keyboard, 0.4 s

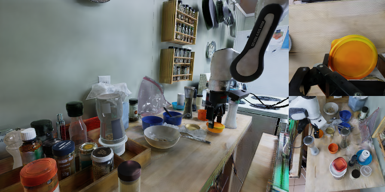R 340 276 667, 1 100 -1, -75 0 -66, 79. Camera 314, 0 21 98, 100 -2 0

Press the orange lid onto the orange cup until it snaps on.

> f4 x39
